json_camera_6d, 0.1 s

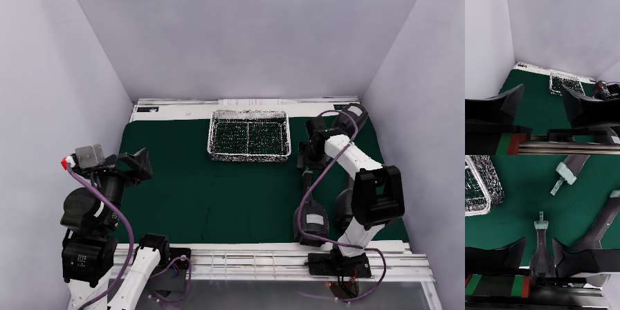R 299 59 1003, 8 31 95, 99 10 -11, 63. L -265 1 654, -5 -85 52, 96 -18 -21, 86. Camera 964, -4 -54 -84
{"right": {"position": [0.299, 0.059, 1.003], "rotation": [0.133, -0.945, 0.298, 0.988, 0.104, -0.113], "gripper": 0.063}, "left": {"position": [-0.265, 0.001, 0.654], "rotation": [-0.271, -0.487, -0.830, 0.961, -0.181, -0.208], "gripper": 0.086}}

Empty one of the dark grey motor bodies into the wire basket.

{"right": {"position": [0.304, 0.073, 1.030], "rotation": [0.126, -0.946, 0.297, 0.989, 0.098, -0.110], "gripper": 0.062}, "left": {"position": [-0.265, 0.001, 0.654], "rotation": [-0.271, -0.487, -0.830, 0.961, -0.180, -0.208], "gripper": 0.086}}
